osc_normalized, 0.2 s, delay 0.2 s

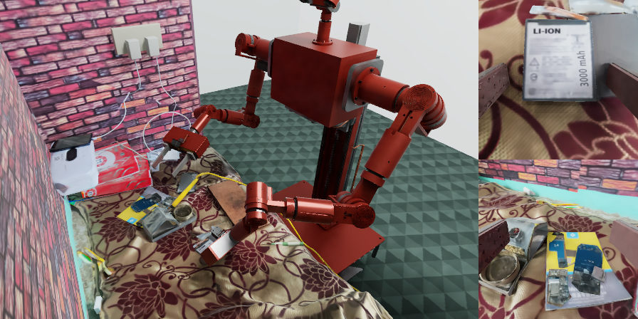R 543 -162 150, 85 37 -37, 39 -92 0, 89. L 531 155 15, 12 -52 -85, -97 -23 0, 86. Camera 819 717 793, -46 -68 -56, -83 56 0

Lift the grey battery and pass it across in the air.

[0.000, 0.000, 0.000, 0.000, 0.000, 0.000, -0.92, 0.005, -0.002, 0.005, -0.007, -0.012, -0.003, -0.68]
